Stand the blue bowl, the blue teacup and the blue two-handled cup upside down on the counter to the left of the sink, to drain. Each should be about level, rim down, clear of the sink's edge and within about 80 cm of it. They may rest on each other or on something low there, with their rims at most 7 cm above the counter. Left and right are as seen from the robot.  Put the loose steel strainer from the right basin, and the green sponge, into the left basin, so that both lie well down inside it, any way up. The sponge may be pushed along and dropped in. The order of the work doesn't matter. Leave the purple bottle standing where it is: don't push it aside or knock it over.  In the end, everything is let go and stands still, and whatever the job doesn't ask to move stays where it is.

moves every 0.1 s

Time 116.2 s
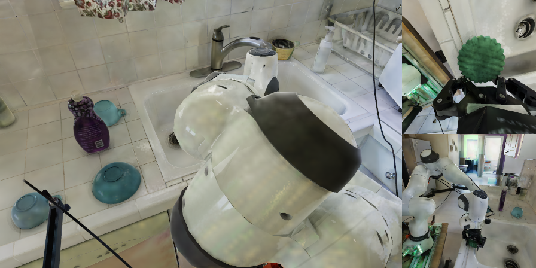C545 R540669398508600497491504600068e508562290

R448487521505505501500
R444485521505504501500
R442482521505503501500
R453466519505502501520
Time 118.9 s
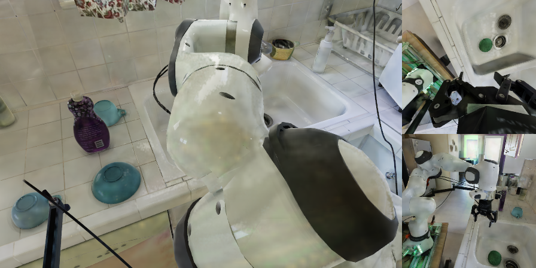C545 R522635402507600501495499600088e511563282

hold
hold
hold
hold
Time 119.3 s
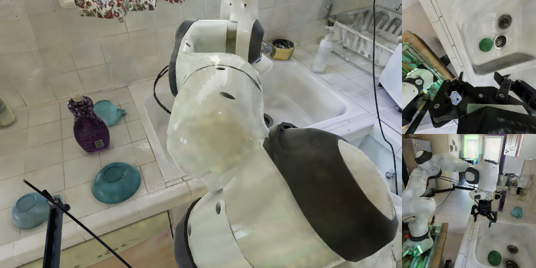C545 R523635402507600501495500600088e511563282

hold
hold
hold
hold
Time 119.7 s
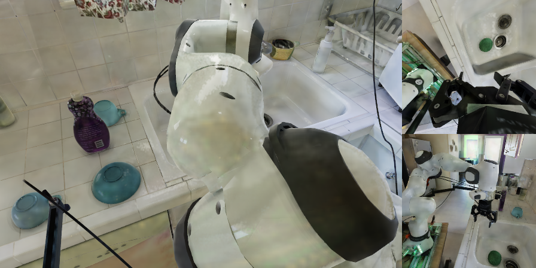C545 R523635402507600501495500600088e511563282

hold
hold
hold
hold
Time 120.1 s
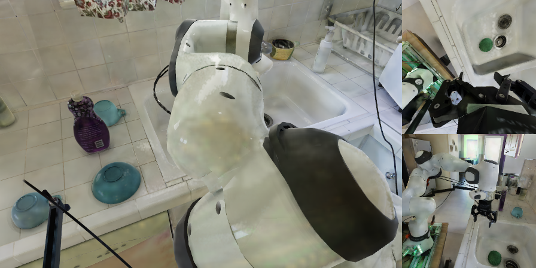C545 R523635402507600501495500600088e511563282

done
